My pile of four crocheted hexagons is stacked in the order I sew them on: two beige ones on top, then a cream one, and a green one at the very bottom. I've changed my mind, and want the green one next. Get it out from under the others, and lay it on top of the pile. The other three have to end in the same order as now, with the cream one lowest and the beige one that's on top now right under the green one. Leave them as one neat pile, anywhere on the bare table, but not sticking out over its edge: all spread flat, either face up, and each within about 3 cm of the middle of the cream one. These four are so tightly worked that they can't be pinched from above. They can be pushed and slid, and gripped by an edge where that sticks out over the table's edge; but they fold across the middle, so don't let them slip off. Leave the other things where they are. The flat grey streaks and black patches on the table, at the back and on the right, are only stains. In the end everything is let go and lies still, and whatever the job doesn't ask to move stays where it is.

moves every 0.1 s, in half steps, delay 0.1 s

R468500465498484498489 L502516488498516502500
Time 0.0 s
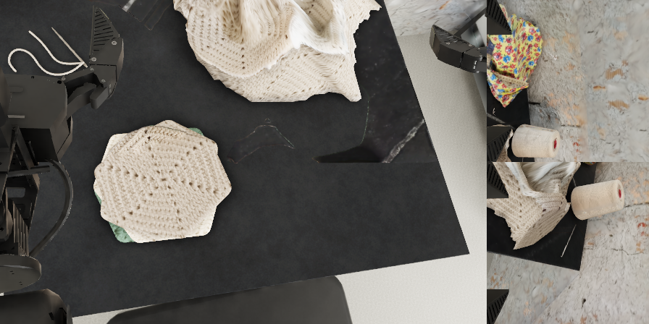C572 R602648355460558571587500549108e627641236 L465618325495527596600501505108e479646196

R436502433495470493489 L503534476496532503500
R422504417493464491479 L488548468491534505493
R421504415493462491484 L490550468492534503493e427464442
R423504415495464491479 L488548468494534503490e430462448
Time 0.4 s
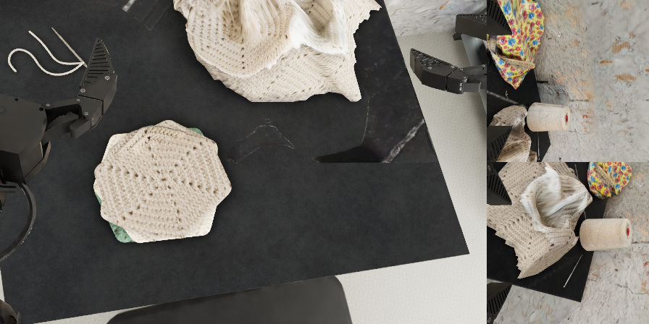C572 R589648342449562560575499566093e633639233 L468624321517529594598502481106e470643189

R423504415495464491485 L488552468491534505493
R421508415493462493479 L492548469491534505493
R422508417493462491485 L494546469492536503495
R422510419493464491479 L494548469492536503493
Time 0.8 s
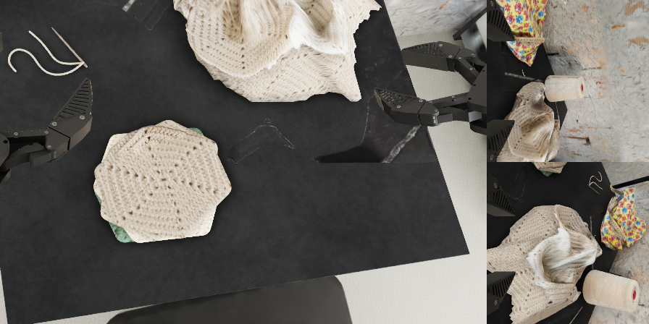C572 R574649325439567542556498583070e641636232 L468632314541533585589504455096e458636181

R418510418495462493485 L494548471494536503495
R418514422496468497482 L496546471494536503493
R417516424498474500488 L496548471492536503495
R415520424499478504485 L497544473494536503493
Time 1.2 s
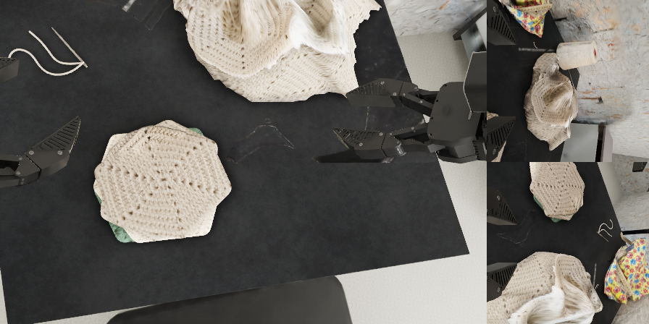C572 R555653307433571523533500594046e644634235 L468642307564539566571502429088e447629183

R417522424501480506489 L497544473494536503495
R416528422499480508485 L497544473494536503493
R415530424499480508489 L497544477494536503494
R417534426499482506485 L499546480496536503495
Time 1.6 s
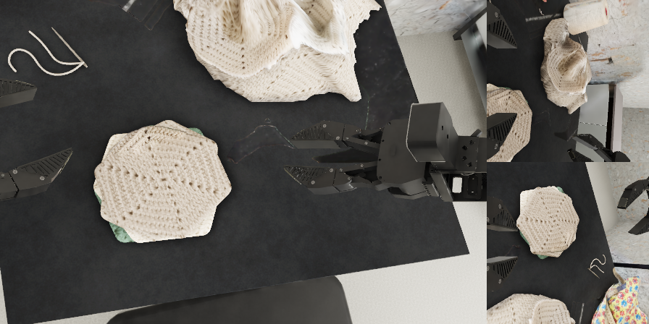C572 R541656295428568516521500598033e642635232 L469650301577542547552501415082e441626189

R415536426499482506490 L499546480497534506500
R413536426499480506486 L498548482497534506500
R415534428499482506490 L498548484499534504500
R417532428501482506488e469514490 L498550488499534504500
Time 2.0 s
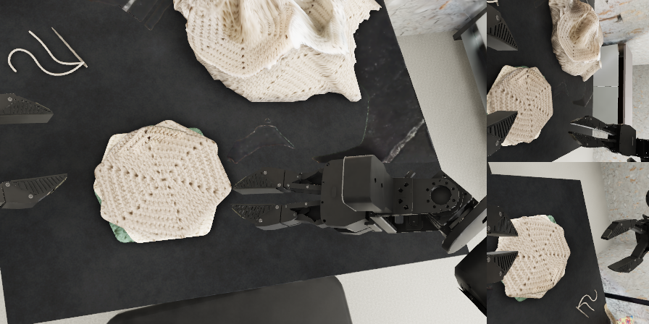C572 R524663281424564507509500600017e638637230 L469660296586546525528500404079e438625201

R415532426501482506492 L500552488498534502500e494490574
R450522455499488504500 L500550488500532502500e496486576
R484508486 L496554483497534506500
L499530494497520504500
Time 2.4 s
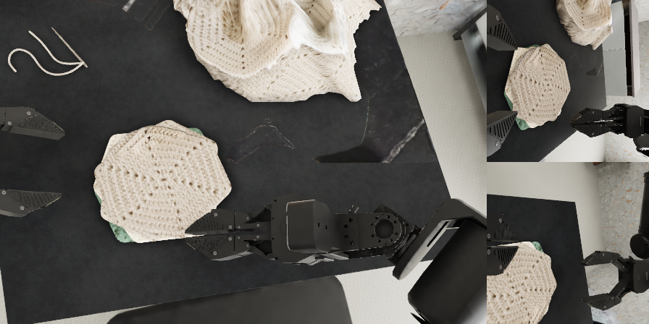C572 R511668270421562500499499600005e633639229 L469670292588548502502500400079e438625214

L501506506
L497498504
hold
hold
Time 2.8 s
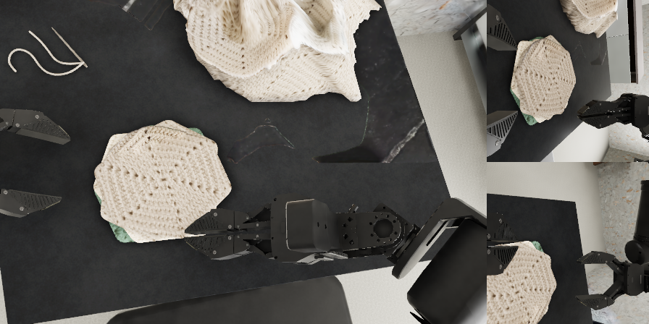C572 R511668270421562500499499600005e633639229 L469673292588548497497499400079e440626220

L518524500500496500500
L536550499500492500500
L537546493
L525528495e492494499
L528512502e482486496
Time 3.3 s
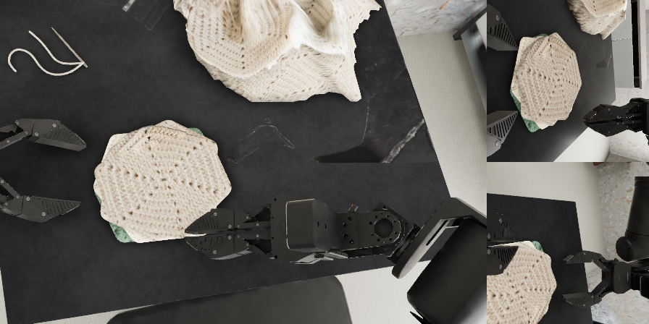C572 R511668270421562500499499600005e633639229 L475680292588548500501500400079e441628218

L537508497
L546500500
L544502500
L546502506500504500500
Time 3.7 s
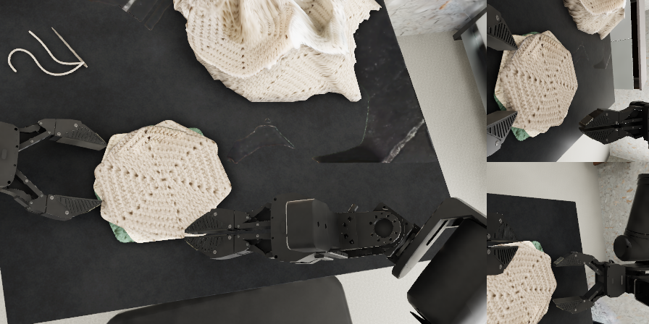C572 R511668270421562500499499600005e633639229 L482681293588548500501500400079e440626218

L549502513500506500500e504498519
R488506500 L554500519500508498500e504498527
R473514503498500498500 L552500517500510500500
R466514501 L552498517500508500500
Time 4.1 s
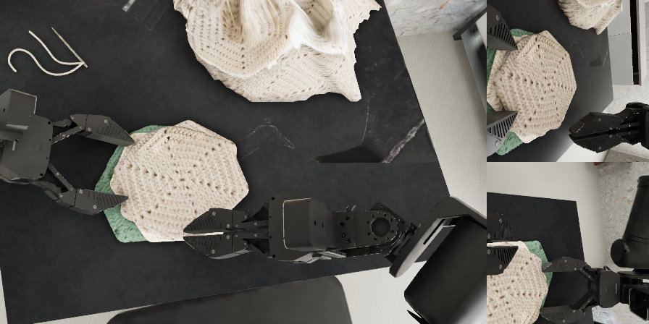C572 R510670270422562499499500600005e632640230 L491681295587548496496500400079e441627220

R465514503500500498500 L552498515500506500500
R467516504501500496500 L547498514502506500500
R467514504 L545498512502506498500
R478506501 L527496510
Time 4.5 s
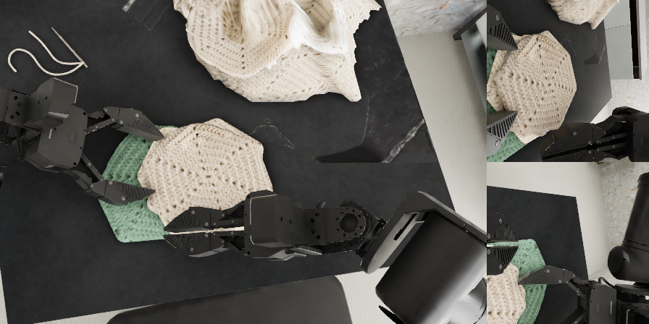C572 R503673271423564499499500600005e626642232 L501681298587549492491500400079e444628224

R492502499 L509498505
hold
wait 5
R471516504
R444534509
